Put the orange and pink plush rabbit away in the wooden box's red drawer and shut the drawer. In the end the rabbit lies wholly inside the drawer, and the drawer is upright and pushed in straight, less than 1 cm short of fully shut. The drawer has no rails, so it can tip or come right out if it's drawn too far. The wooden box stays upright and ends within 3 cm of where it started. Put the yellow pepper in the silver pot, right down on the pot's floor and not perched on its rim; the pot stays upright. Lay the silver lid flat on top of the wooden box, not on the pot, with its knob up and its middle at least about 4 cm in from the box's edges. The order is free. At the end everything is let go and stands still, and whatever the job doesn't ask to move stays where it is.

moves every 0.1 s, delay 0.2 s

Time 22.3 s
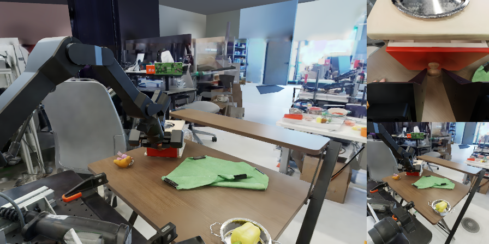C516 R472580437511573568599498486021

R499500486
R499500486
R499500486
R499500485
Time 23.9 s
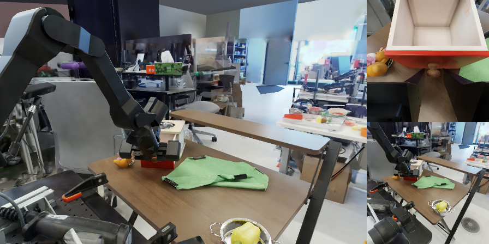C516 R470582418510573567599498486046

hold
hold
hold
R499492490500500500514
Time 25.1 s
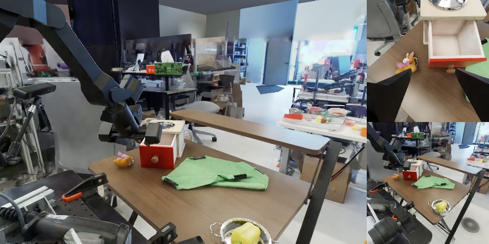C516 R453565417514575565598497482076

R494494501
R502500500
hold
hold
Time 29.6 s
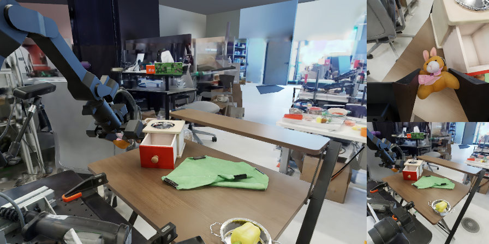C516 R444567429524580554595491470043

R548470501488494504490
R546469501488494504490
R547468501489495504490
R527481501493497503490
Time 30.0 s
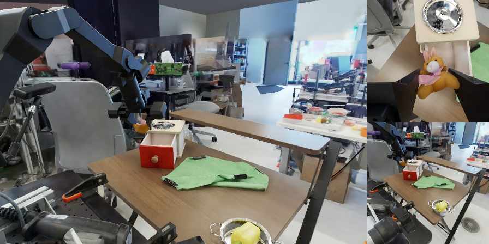C516 R464555430514590542598494479043

R508494500
R498500502
hold
hold
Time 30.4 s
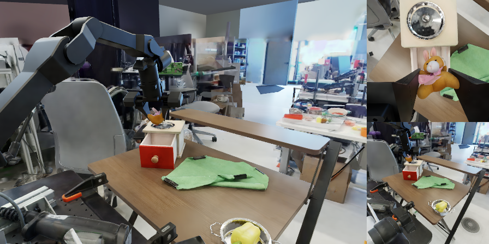C516 R471551430510593536598496483043

hold
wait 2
R500505500
R501512500499500500490
R500516500498500501490
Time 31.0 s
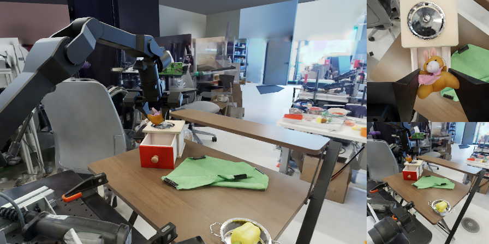C516 R471551430510593536598496482043

R501516500
R502516500498500501490
R502517500
R501516500498500501490
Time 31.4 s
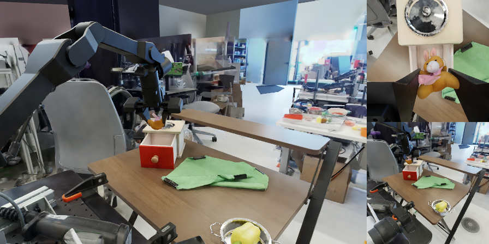C516 R471557430509594534598497482043

R500515500497500501490
R501514502
R500514504
R501515505
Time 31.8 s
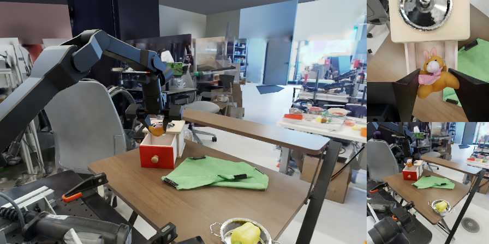C516 R472562430508595531598498482043

R501516505
R501515505
R501514505
R500514505
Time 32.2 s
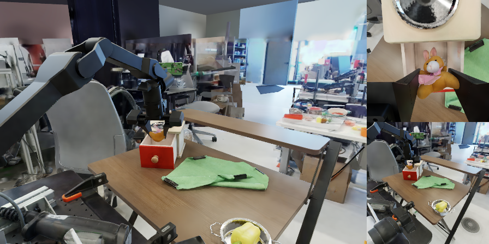C516 R472568432508595532598498483043

R501513505
R501515505
R501516505
R501515505
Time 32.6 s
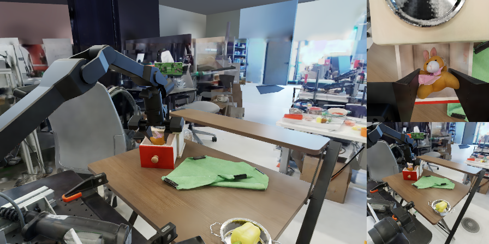C516 R472574434508595531598498483043

R501514505
R501511504
R500509503
R500506502
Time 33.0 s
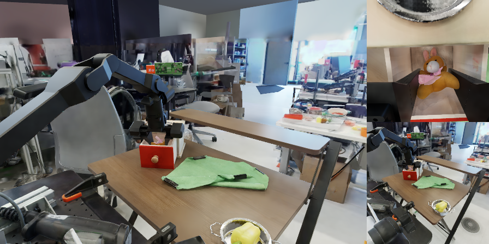C516 R472579436508595531598498482043

R500505502
R501502501500500499514
R500501500500500500511
R500501500500500500510
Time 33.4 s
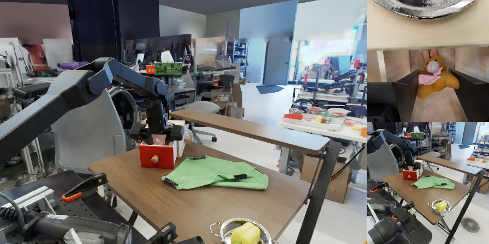C516 R473581436508595531598497482043

hold
hold
hold
hold
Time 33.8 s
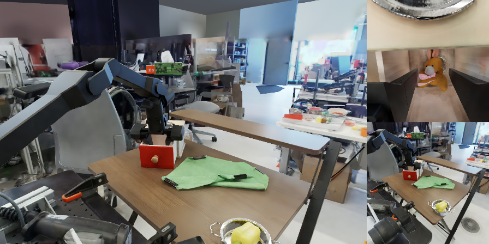C516 R473581436508595531598497482052

hold
R500488494
R499475489
R498466488
R498466488
R496470478507499499500
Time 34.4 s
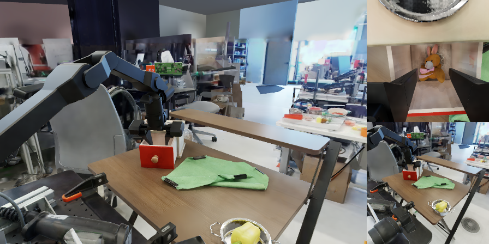C516 R472573433509594532598497482052

R498482481508499499500
R498481475513498498500
R496475466516497498495
R494470459520497498495
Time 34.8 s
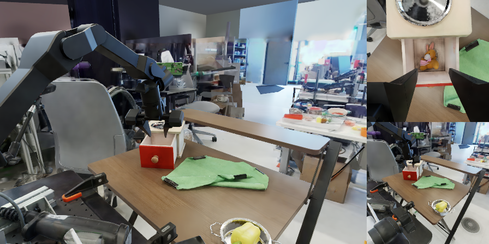C516 R471563425509591540598498483052

R498480477512499498500
R499493493504499499500
R499499501
hold
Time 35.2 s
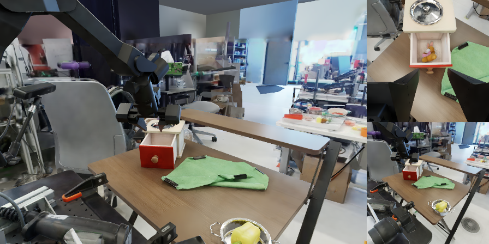C516 R470555415510582556599498485047

hold
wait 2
R500504500
R501511503502500500500
R502523504503500500500
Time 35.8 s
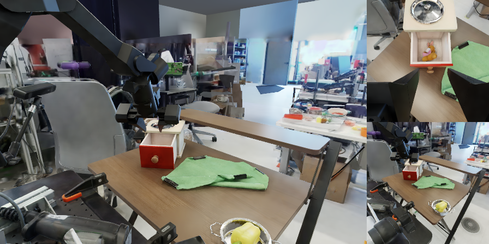C516 R470555415510582556599498485047

R503533504504500500500
R502537503505499499500
R500538501506499499500
R499537499506499499500
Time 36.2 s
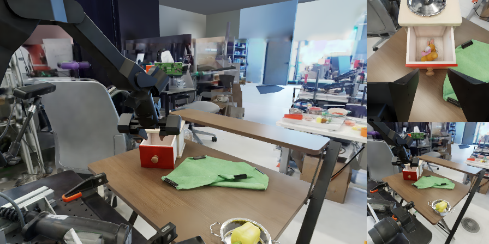C516 R471567417511579561599498485047

R499532497505499500500
R498523496504499500500
R498514497
R499506499
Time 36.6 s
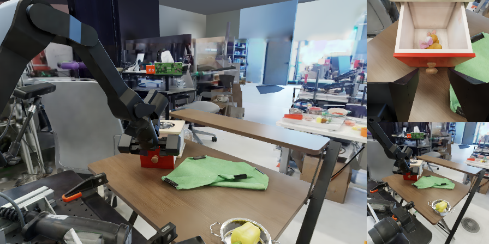C516 R470579416511574567599498486047

hold
hold
hold
hold
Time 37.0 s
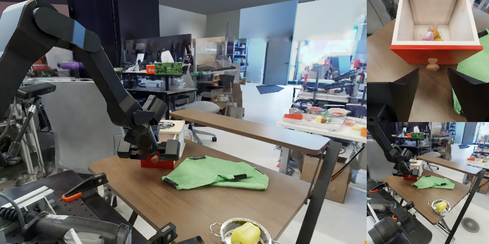C516 R470580415511573567599498486047

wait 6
R501501506
R502503511
R502503512
R501501512
R501499514
R502497515
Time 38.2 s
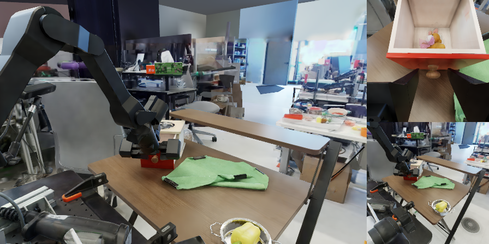C516 R470581420510573567599498487047

R502498514
R501498514
R501498515501501500500
R501499510
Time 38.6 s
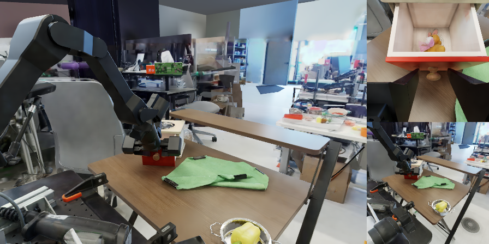C516 R471581426510574567599498487047

R500499509
R501498512
R501499515
R501499515
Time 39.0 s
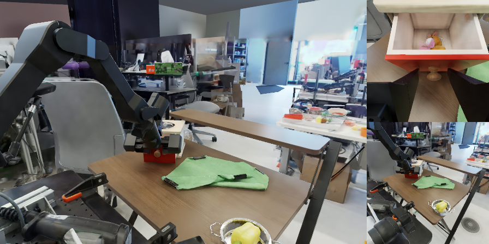C516 R471580430511573567599498486047

R501500509
R501499509
R501500512
R501499515
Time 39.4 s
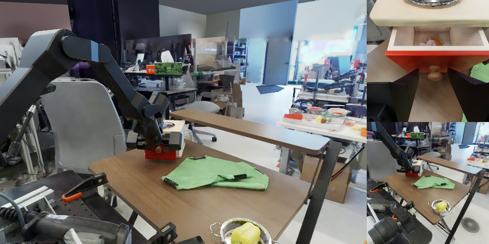C516 R472580435511573567599498486047

R500499515
R500499510
R501500507
R501500508
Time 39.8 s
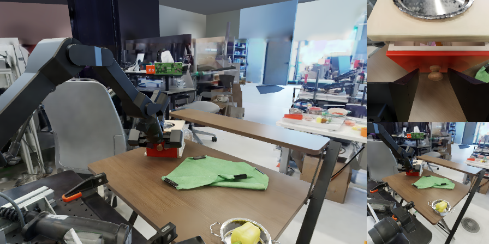C516 R472580440511573567599498486047

R501500507
R501499505
R501500504
R501500504
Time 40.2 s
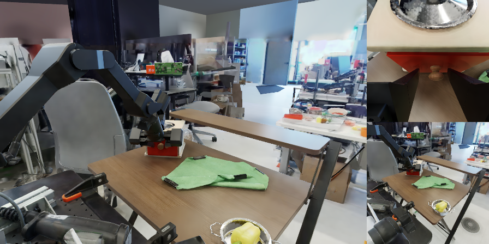C516 R472580443511573567599498486047

R501499504
R502499504
R501500504
R501500504
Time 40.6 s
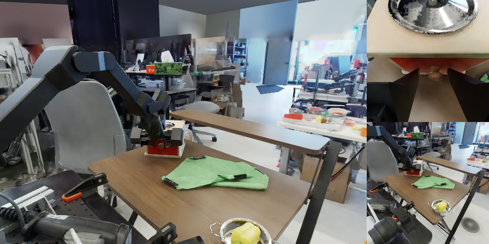C516 R473580444511573567599498486047

R501500502
hold
R498490488
R497481475
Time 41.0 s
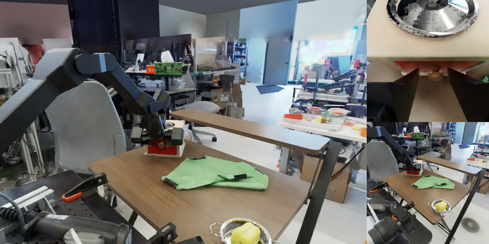C516 R473580445511573567599498486047

R497477468500500500512
R498476468500500500512
R497478468500499500515
R497477468500499500507
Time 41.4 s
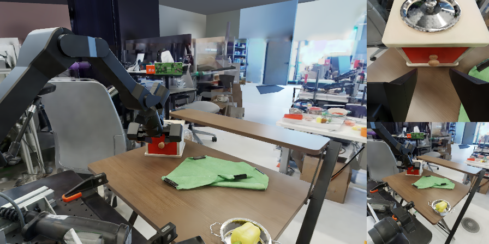C516 R472572434511573567599498486062

R497486481500500500506
R499495493
R499501500
hold
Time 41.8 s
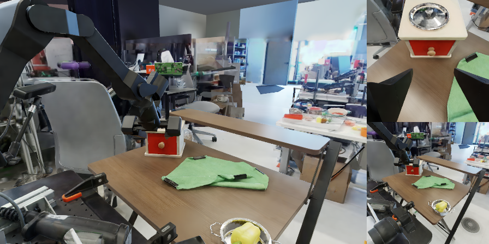C516 R470565427511573568599498487070

hold
hold
hold
hold
